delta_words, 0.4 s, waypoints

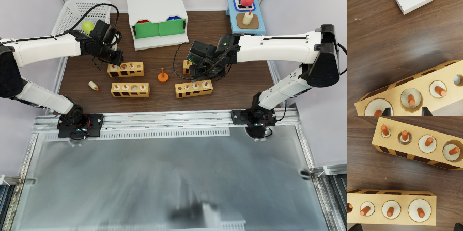R 129 616 454, -7 91 40, 98 -1 19, 89. L -265 644 563, 14 87 48, 96 1 -28, 29. Camera 746, 0 92 39, 100 0 0

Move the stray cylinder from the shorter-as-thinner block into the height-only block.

R right 0 tipaway 0 L right 6 down 1 near 7 tipaway 2 tipright 1 close 1
